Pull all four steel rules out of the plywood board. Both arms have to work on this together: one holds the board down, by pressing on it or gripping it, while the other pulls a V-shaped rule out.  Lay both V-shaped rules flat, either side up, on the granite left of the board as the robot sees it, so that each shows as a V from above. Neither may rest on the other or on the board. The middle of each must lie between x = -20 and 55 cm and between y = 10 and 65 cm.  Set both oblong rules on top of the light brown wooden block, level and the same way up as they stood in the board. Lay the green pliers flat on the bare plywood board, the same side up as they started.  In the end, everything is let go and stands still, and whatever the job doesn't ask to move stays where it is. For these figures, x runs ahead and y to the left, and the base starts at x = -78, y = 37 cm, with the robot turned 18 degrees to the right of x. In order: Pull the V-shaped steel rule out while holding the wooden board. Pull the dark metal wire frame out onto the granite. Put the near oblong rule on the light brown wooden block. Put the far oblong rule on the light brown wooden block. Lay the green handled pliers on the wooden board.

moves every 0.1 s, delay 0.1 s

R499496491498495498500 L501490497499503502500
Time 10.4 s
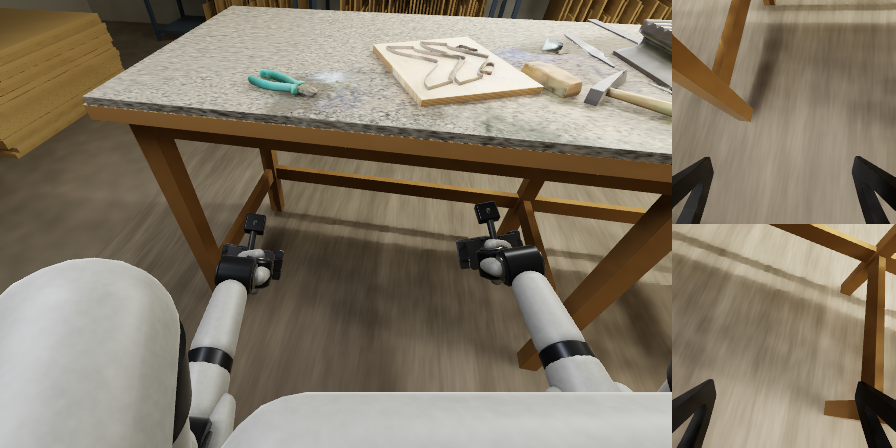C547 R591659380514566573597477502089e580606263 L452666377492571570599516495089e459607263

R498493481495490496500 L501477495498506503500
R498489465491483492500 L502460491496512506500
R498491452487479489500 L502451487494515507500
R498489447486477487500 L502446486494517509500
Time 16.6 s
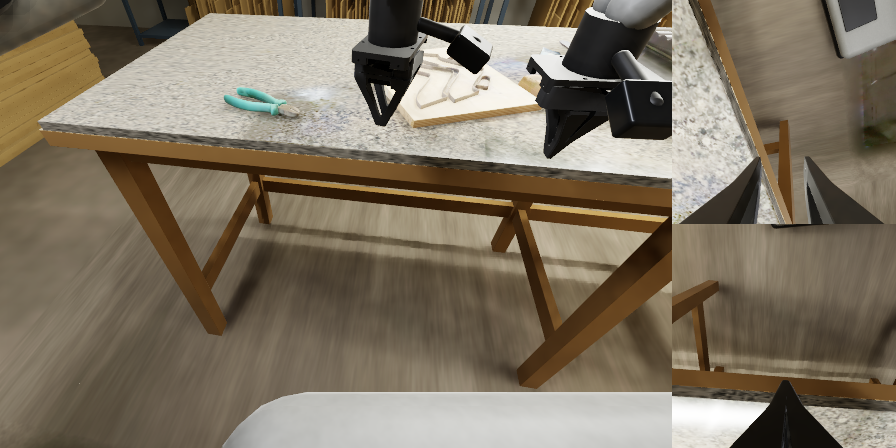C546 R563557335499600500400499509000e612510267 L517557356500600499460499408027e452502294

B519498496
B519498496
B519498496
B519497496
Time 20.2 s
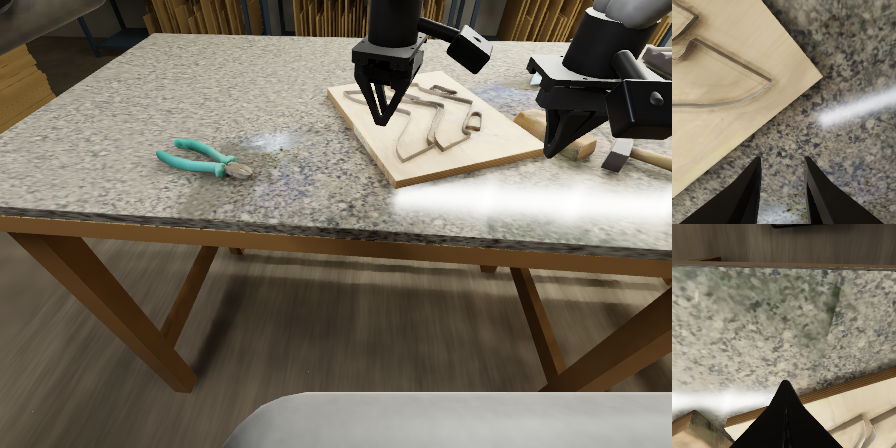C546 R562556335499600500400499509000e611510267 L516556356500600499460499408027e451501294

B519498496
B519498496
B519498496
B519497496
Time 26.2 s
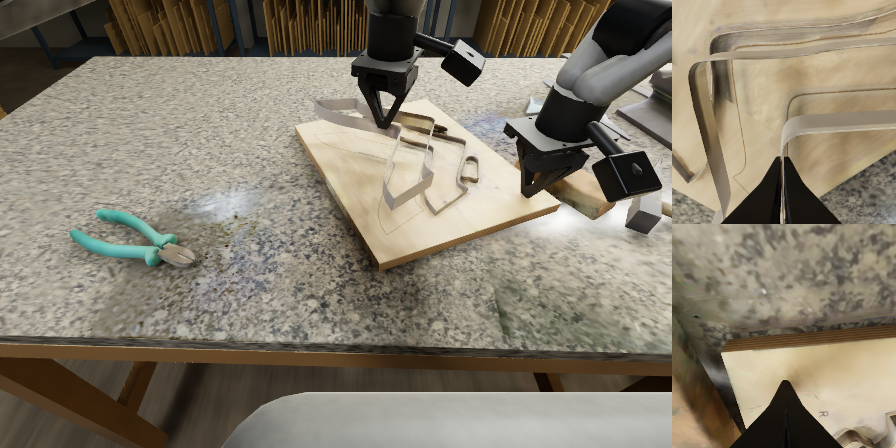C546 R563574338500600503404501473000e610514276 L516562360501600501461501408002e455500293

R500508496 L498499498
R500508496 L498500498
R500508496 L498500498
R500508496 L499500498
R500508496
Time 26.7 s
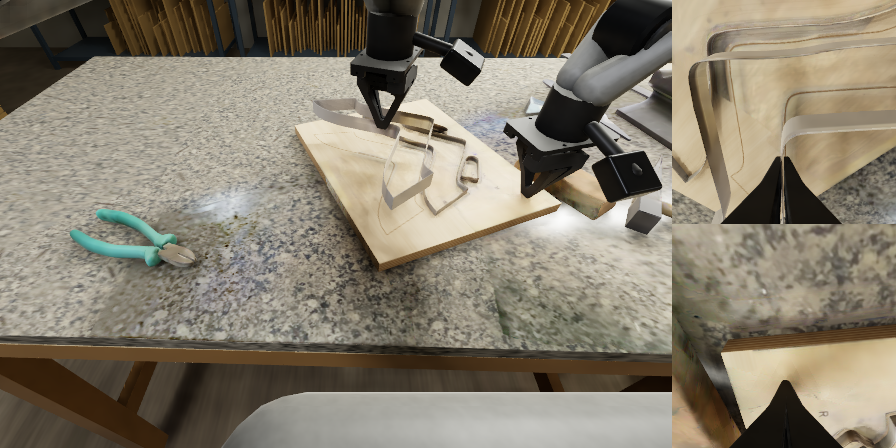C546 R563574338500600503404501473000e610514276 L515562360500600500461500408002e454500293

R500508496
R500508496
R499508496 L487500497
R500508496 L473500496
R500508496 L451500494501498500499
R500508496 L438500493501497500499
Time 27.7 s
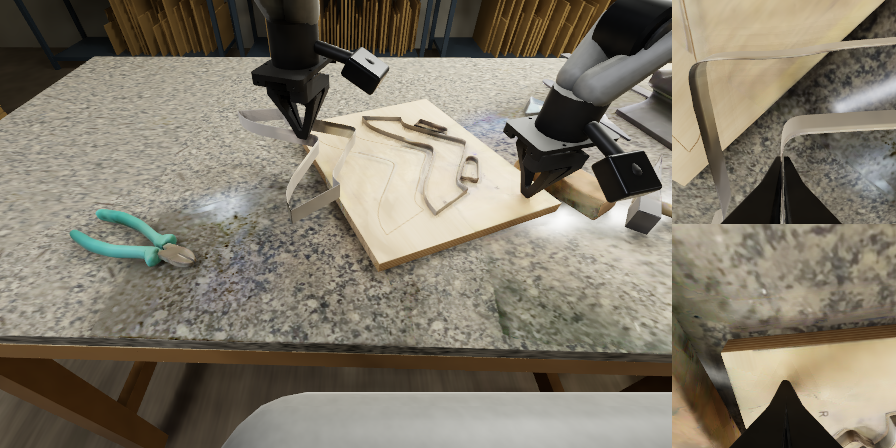C546 R563574338500600503404501473000e610514276 L484562353501600497463498407002e437498278

R500508496 L433498492502497500499
R500508496 L433499491502497501499
R500508496 L433499490
R500508496 L433500490500497500499
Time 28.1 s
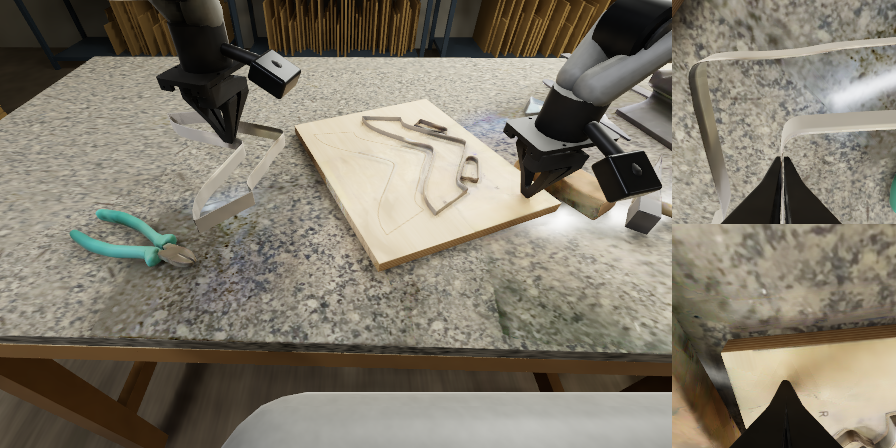C546 R563574338500600503404501473000e610514276 L460561350500600499465500406002e428498265

R500508496 L431500490500496500499
R500508496 L432502489500497500499
R500508496 L433501489500497501499
R500508496 L433499490500497501499
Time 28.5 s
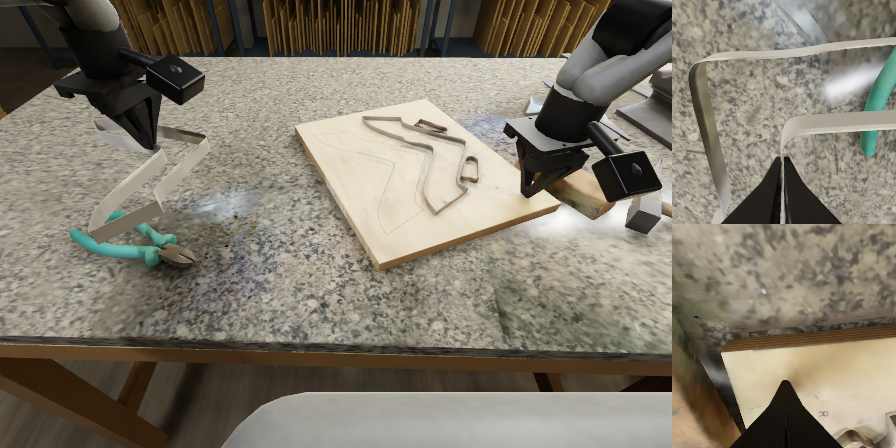C546 R563574338500600503404501473000e610514276 L434561345501600499467500406002e423500256

R500508496 L434499490
R500508496 L434500489500497500499
R500508496 L434501488500497500499
R500508496 L434501488500497501499
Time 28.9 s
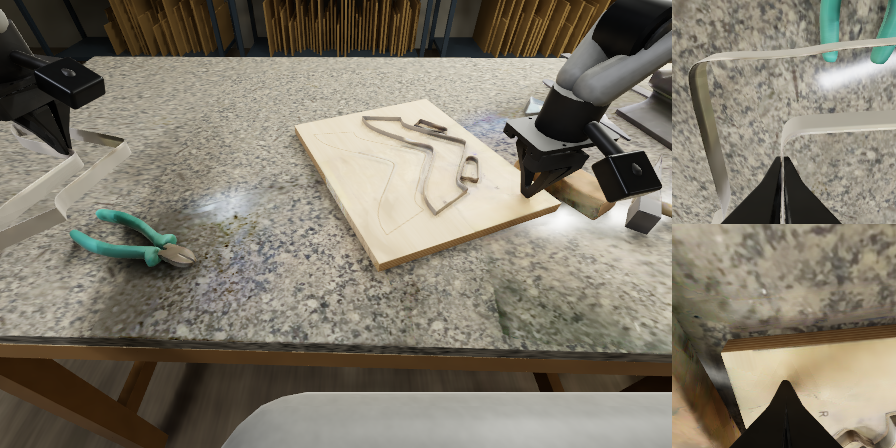C546 R563574338500600503404501473000e610514276 L405561341501600500470500405002e421502254

R500508496 L437503489
R500508496 L441506489500498500499
R500508496 L459517493
R500508496 L476528497499499500499
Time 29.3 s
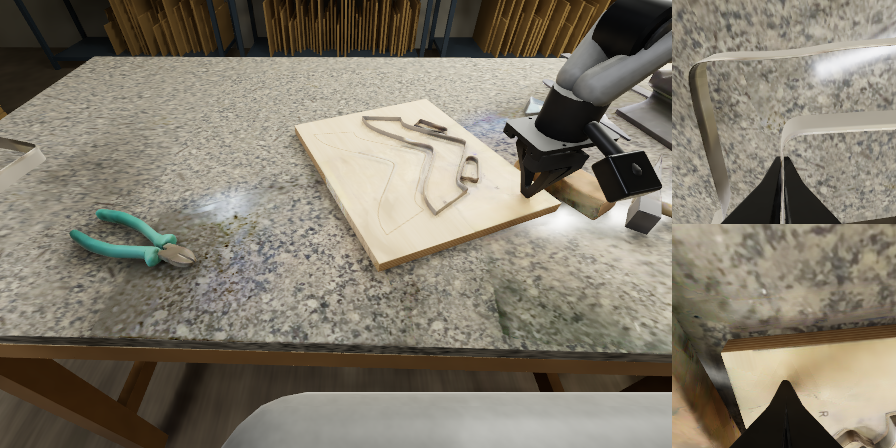C546 R563574338500600503404501473000e610514276 L383561336500600501473501404002e419505258

R500508496 L492533502
R500508496 L499531504
R500508496 L501521502
R500508496 L501513501
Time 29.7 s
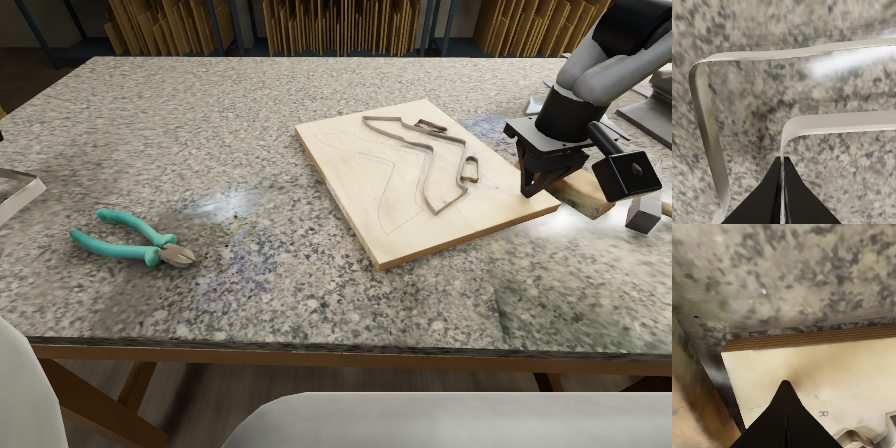C546 R563574338500600503404501473000e610514276 L379573336500600499474499404002e418509261

R500508496 L500505501
R500508496 L500502501
R500508496 L501501502
R500508496 L501501502
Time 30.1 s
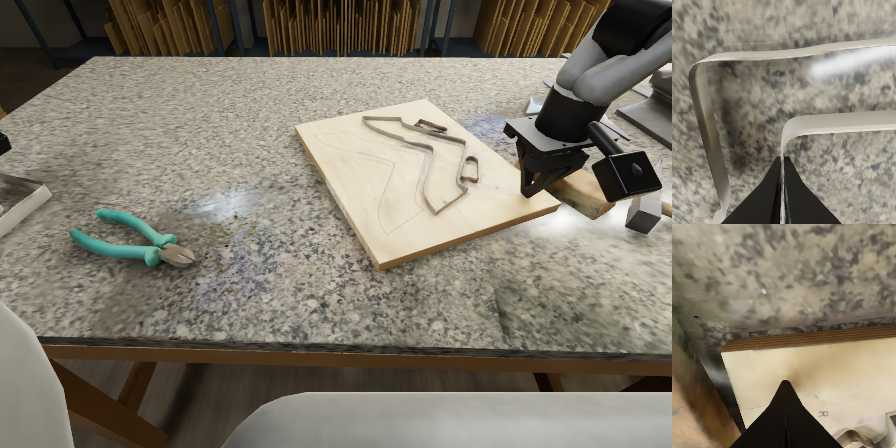C546 R563574338500600503404501473000e610514276 L379575335500600499473499404002e418510261

R500508496 L501501502
R500508496
R500508496
R500508496
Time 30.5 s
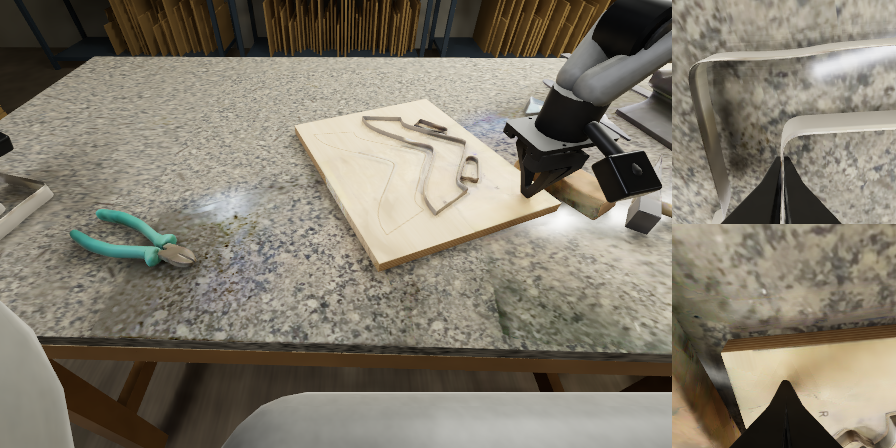C546 R563574338500600503404501473000e610514276 L379575336500600500473500404002e418510261

R500508496
R500508496 L500500500500500500525
R500508496 L500500500500500500525
R500508496 L500500500500500500520
R500508496
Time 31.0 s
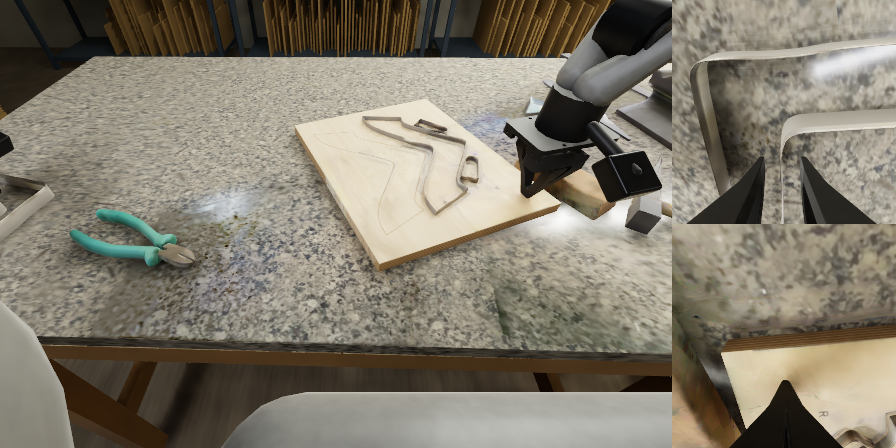C546 R563574338500600503404501473000e610514276 L379575336500600500473500404024e418510261

R500508496
R500508496
R500508496
R500508496 L500482500
R500508496 L500464500
R500508496 L504455502
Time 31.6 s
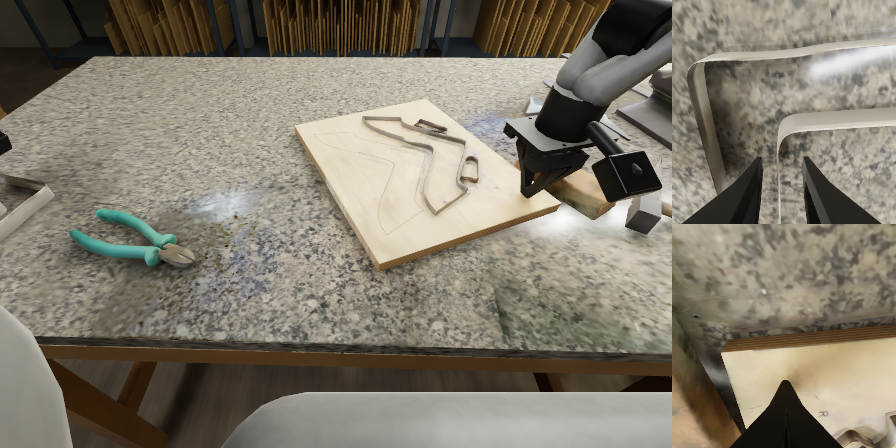C546 R563574338500600503404501473000e610514276 L379573335500600498473498404025e418509261

R500508496 L509457504
R500508496 L529473507500502500500
R500508496 L549482511500504500500
R500508496 L563490513500506500500
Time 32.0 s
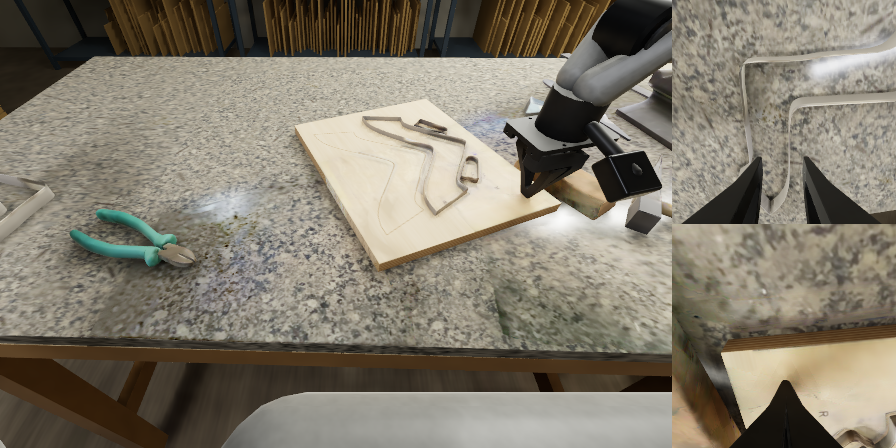C546 R563574338500600503404501473000e610514276 L387559338500600499473499404025e420505258

R500508496 L564493513501504500500
R500508496 L564495514501504500500
R500508496 L566496514501504500500
R500508496 L569496515501505500500
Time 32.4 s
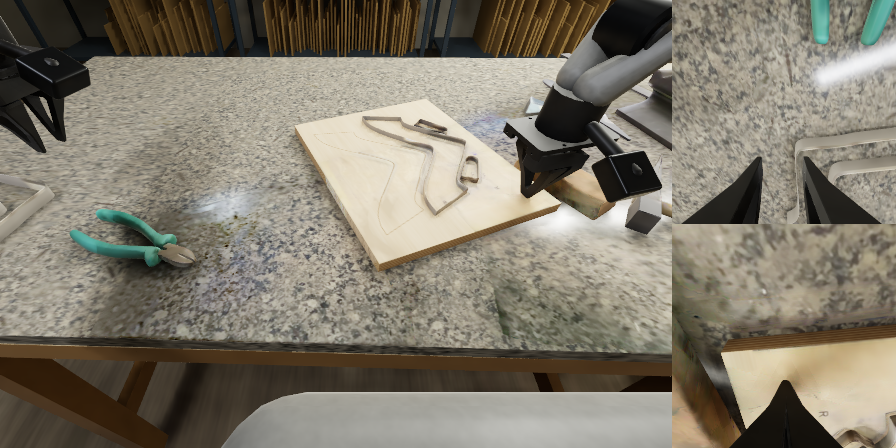C546 R563574338500600503404501473000e610514276 L412558343499600498468498405025e422501255

R500508496 L571497515501506499500
R500508496 L569497515501505499500
R500508496 L569499515500505500500
R500508496 L570499514500506500500
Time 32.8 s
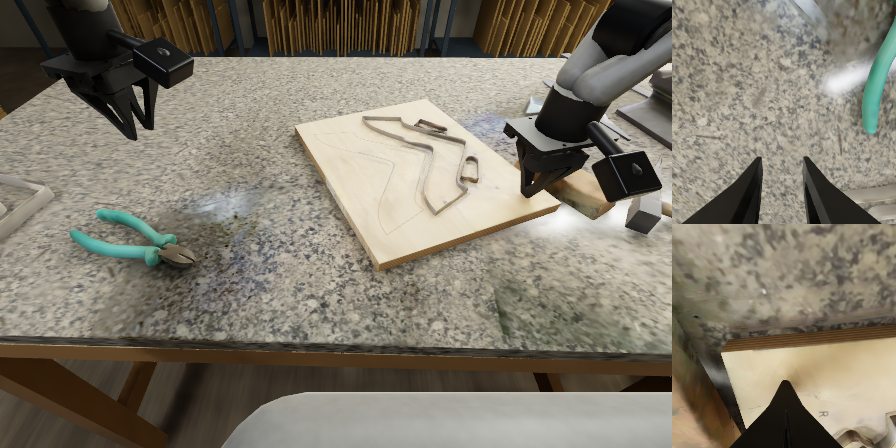C546 R563574338500600503404501473000e610514276 L438558349500600499463499407025e425499259

R500508496 L571499514500506500500
R500508496 L570499514500505499500
R500508496 L571499514500505499500
R500508496 L573497514501506499500
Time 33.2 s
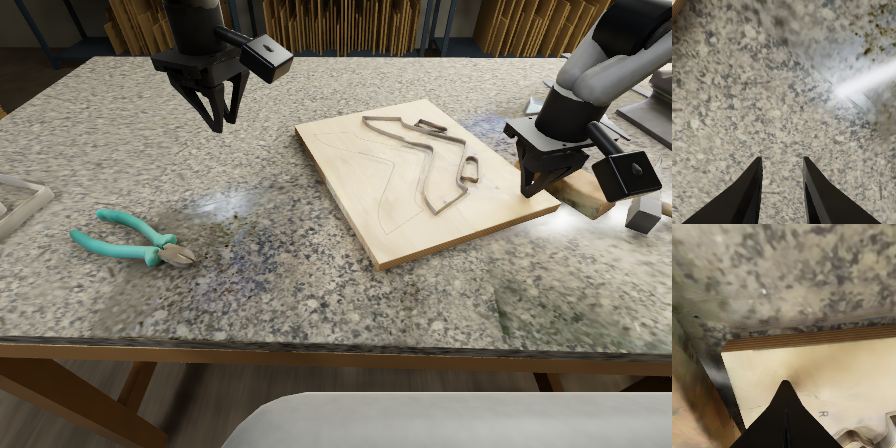C546 R563574338500600503404501473000e610514276 L464558355499600498458498409025e431498270

R500508496 L574497514501506500500
R500508496 L573497514500506500500
R500508496 L571498514500505499500
R500508496 L571499513499505499500e544501532
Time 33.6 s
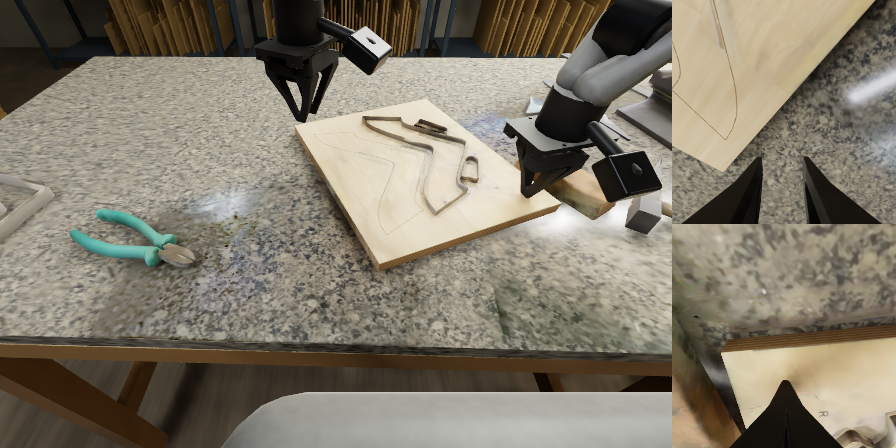C546 R563574338500600503404501473000e610514276 L495557362500600501451501413025e445498285

R500508496 L570500512499505500500e549502530
R500508496 L569501511499505501500
R500508496 L569500509499506501500
R500508496 L551508506499504500500
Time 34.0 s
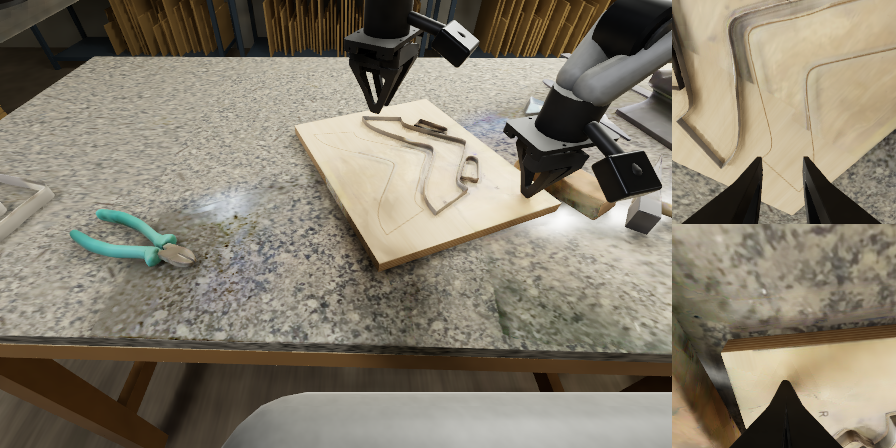C546 R563574338500600503404501473000e610514276 L518557367500600501447500415025e459500295

R500508496 L533520502498503500500
R500508496 L513516501
R500508496 L503506502e506499500
R500508496 Le504496497
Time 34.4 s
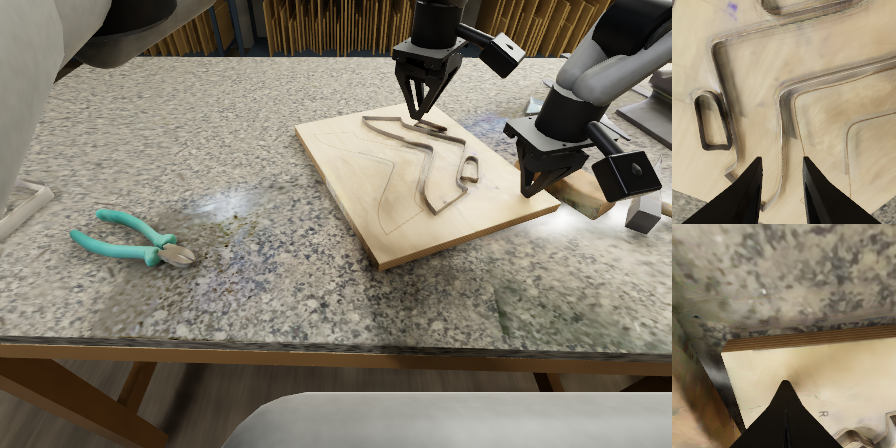C546 R563574338500600503404501473000e610514276 L529562368499600499444499417025e469503300

R500508496
R500508496 L503498499
R500508496 L502499500
R500508496
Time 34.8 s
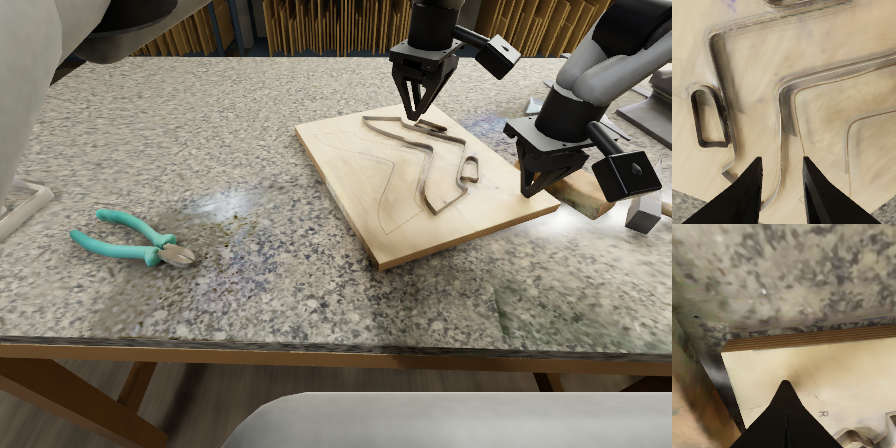C546 R563574338500600503404501473000e610514276 L529562369499600499444499417025e469503300

R500508496
R500508496
R500508496
R500508496 L501516500
R500508496 L501532500501501500500
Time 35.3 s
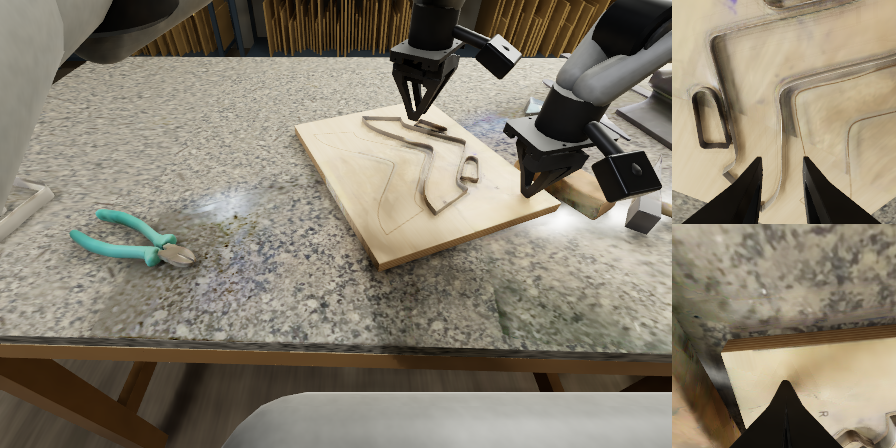C546 R563574338500600503404501473000e610514276 L529562369500600499444499417025e470503300

R500508496 L499534499
R500508496 L499530498
R500508496 L499516500
R500508496 L500509499
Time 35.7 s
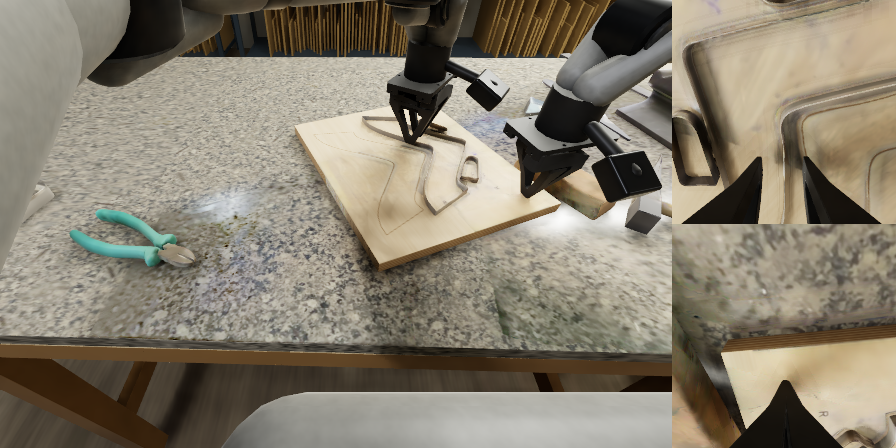C546 R563574338500600503404501473000e610514276 L529573369500600500444500417025e469506301

R500508496 L500505499500500500475
R500508496 L499503500500500500475
R500508496 L499503500500500500488
R500508496 L498503500e502498499
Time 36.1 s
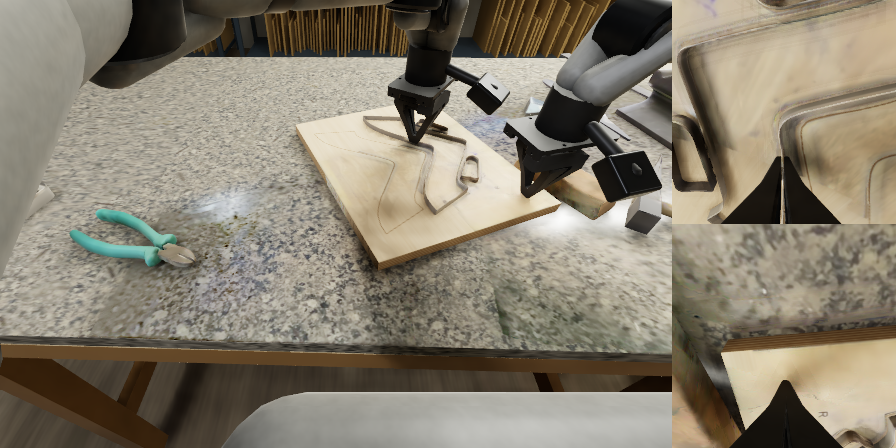C546 R563574338500600503404501473000e610514276 L530573369500600500443500418001e469507301

R500508496 L498503500e502498499
R500508496 L499503500
R500508496 L499500500
R500508496 L499497499
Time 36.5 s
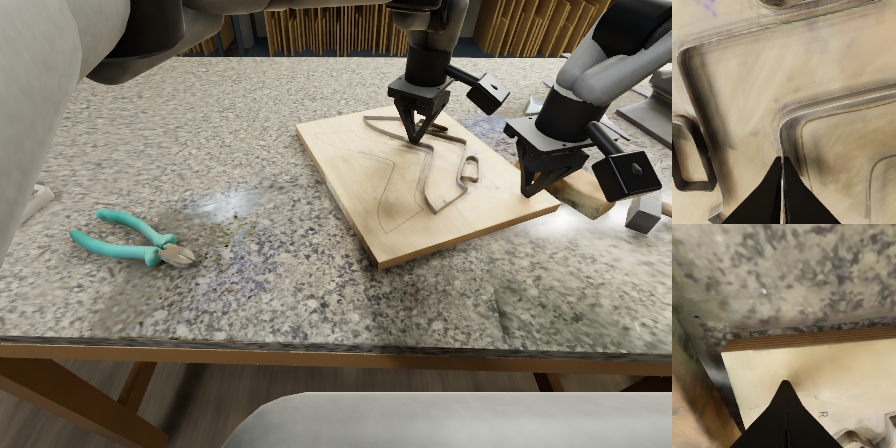C546 R563574338500600503404501473000e610514276 L530573369501600501443501418001e469506301

R500508496 L499492499
R500508496 L499487500
R500508496 L499482499
R500508496 L500477499
R500508496 L501468499
R500508496 L500466500e506483490
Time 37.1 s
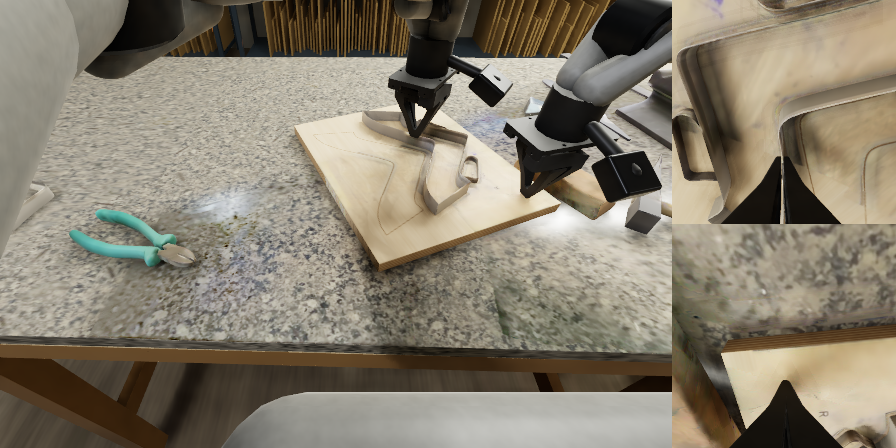C546 R563574338500600503404500473000e610514276 L530569368500600499443500418001e470505300

R500508496 L499477500e506487492
R500508496 L498488501
R500508496 L499497498
R500508496 L499499498
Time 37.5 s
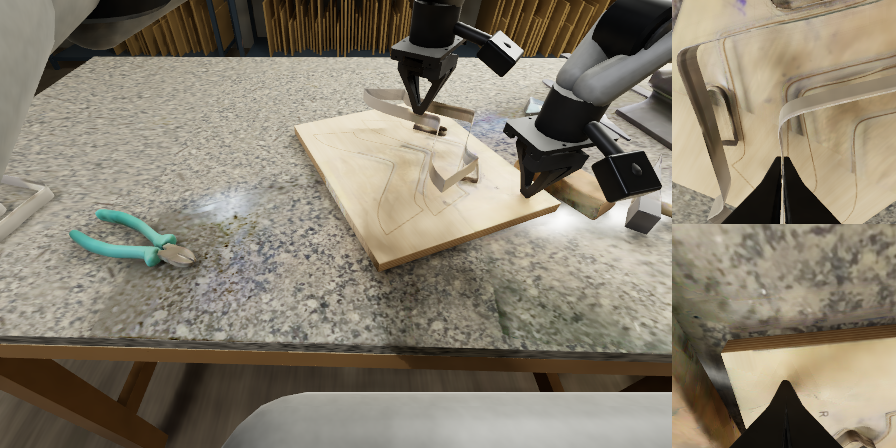C546 R563574338500600503404500473000e610514276 L530561369501600501444501417001e471501298

R500508496 L500498498
R500508496 L500498498
R500508496
R500508496
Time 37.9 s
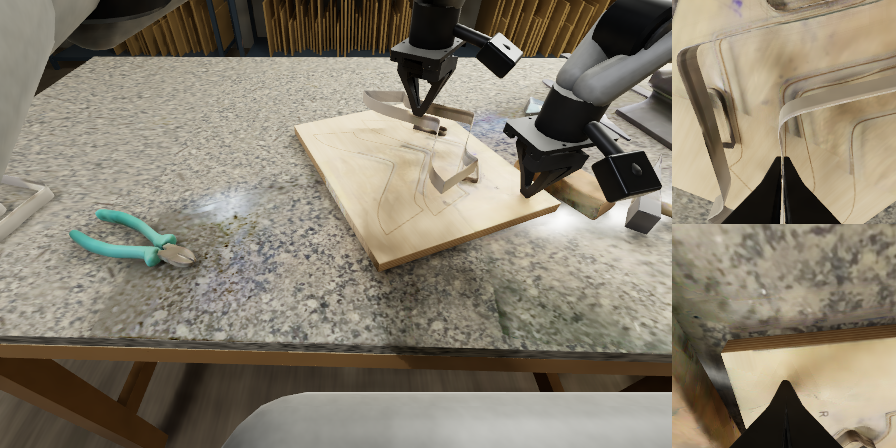C546 R563574338500600503404500473000e610514276 L530562369501600500444501417001e471501298

R500508496
R500508496
R500508496
R500508496 L486499501500498501500
R500508496 L471499502
R500490496 L449498504500490500500
R500473496 L434498506501483499500
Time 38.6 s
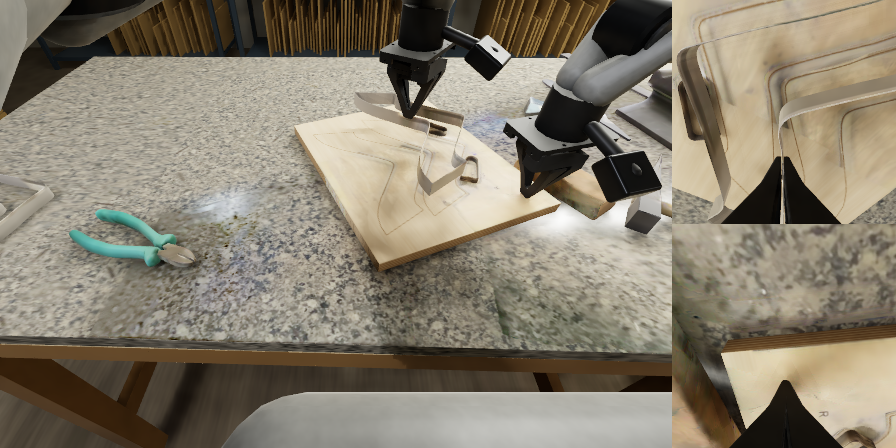C546 R563574338500600502404500474000e609513276 L523562368500600499445499416001e467500297

R498460501500502500500 L429497507502480500500
R494455506502504500500 L430496507502481500500
R489469509501509499514e480473499 L433496506502481499500
R485480514500514499511e479477501 L432497506502481499500
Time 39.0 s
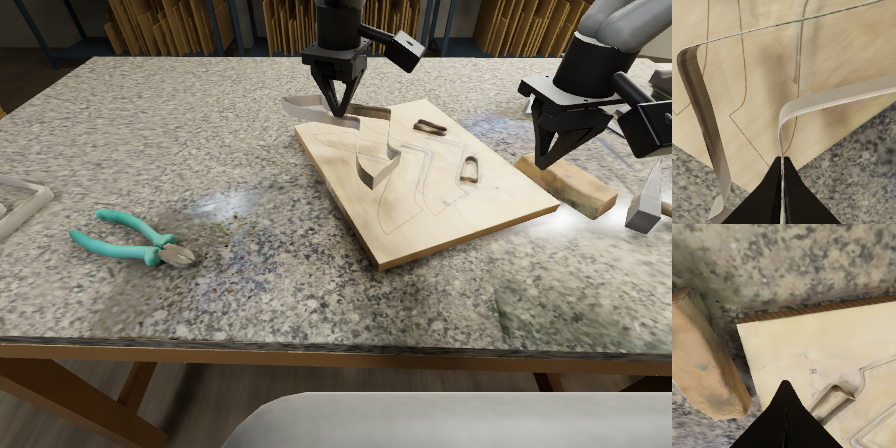C546 R562561338500600500402500479000e605505275 L497562369499600498467498405001e455497290

R478487520501519500523 L431498506502481500500
R474491522501523501514 L431498506502481500500
R476499520500523501523 L431497507502480500500
R479503517499521500516 L430498507501480500500
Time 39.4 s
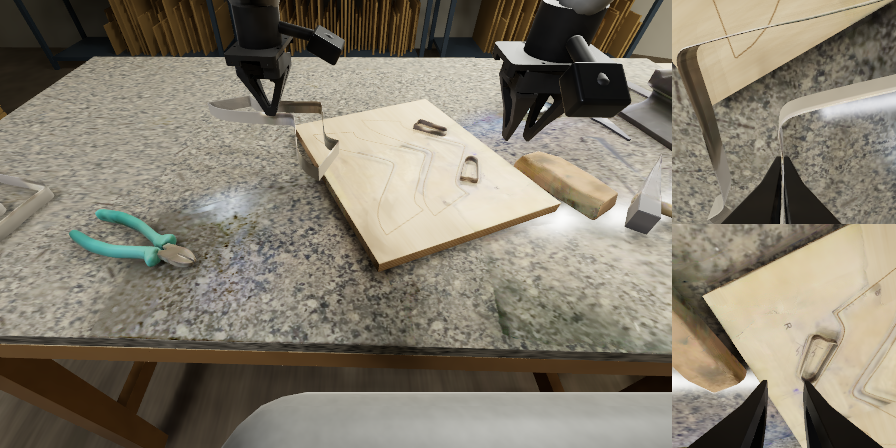C546 R554557346500600501400500508026e599499276 L471562370499600499491499400001e446497284

R483510514500517500512e486493506 L430500505501481500500
R485516511500513500500e487494506 L430502503500481500500
R491511507501506501500 L430503502500481500500
R495502503 L433503502500481500500
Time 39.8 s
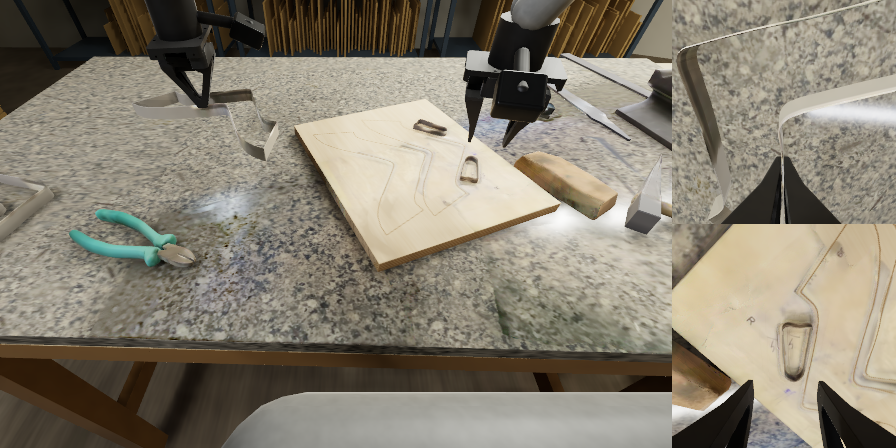C546 R549562350501600499405501530040e595498279 L444560372500600500517500401001e441498281

L451513502500486500500
L467522502500490500500
L485531502500496500500
L494533503
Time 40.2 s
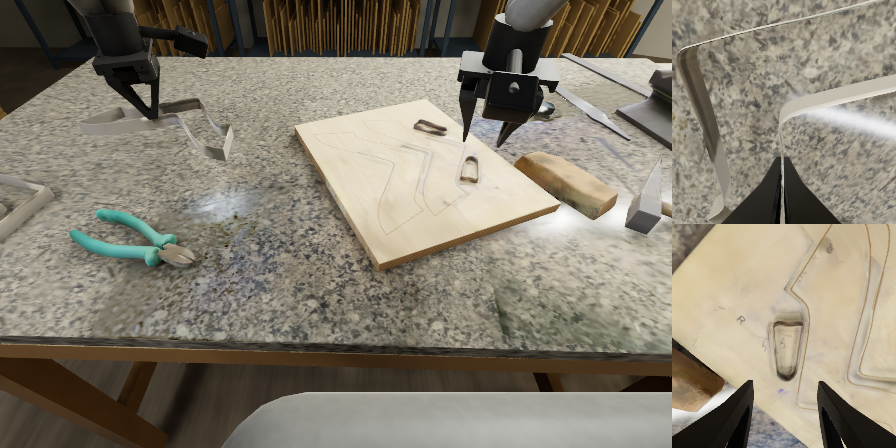C546 R548562351500600500405500531040e594498279 L426566372500600499534499406001e438502282

Re495495499 L498523502
Re494495499 L499514501
L497506501
R496500500 L498503501
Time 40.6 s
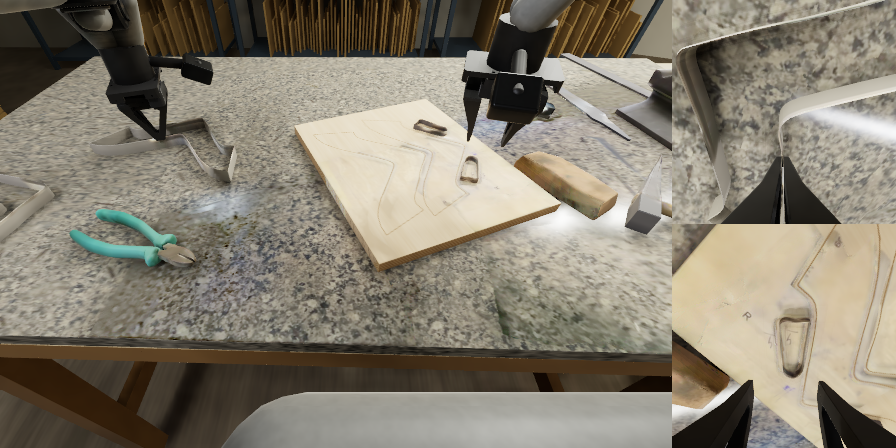C546 R549562351501600501405500531040e593497278 L426574372500600499534499406001e437505284

R497500500 L498501501
R498500499 L498501501
L498501501
L498502501
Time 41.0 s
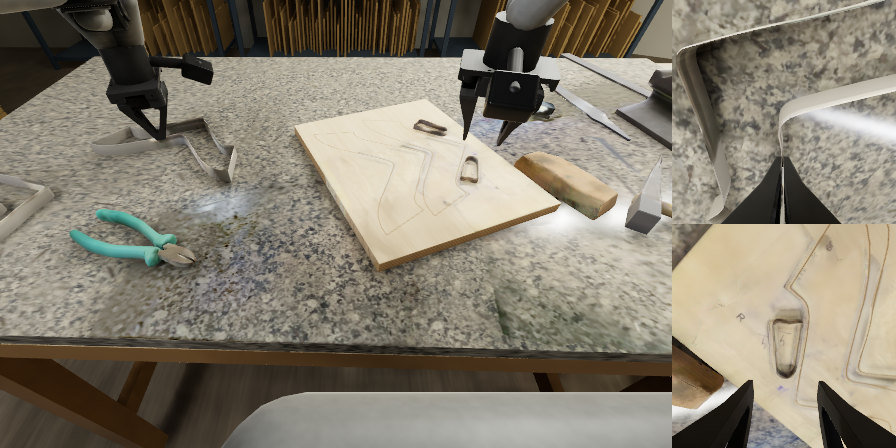C546 R548562351500600501405500530040e593497279 L426574373500600499534499406001e437505284

L498501501
hold
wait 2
L499500500500499500522
L499500500500499500522
